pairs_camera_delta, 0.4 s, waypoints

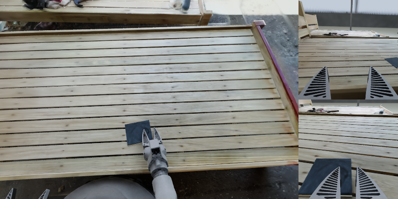R 2 171 748, -16 -48 86, 98 -18 8, 45. L -457 354 535, 2 -74 67, 100 1 -2, 119. Camera 790, 1 -36 -93

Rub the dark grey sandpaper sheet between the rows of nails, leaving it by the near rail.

R: position x=+3 y=-2 z=+11 rotation rx=+0.4 ry=+0.6 rz=+0.4 grip=+1
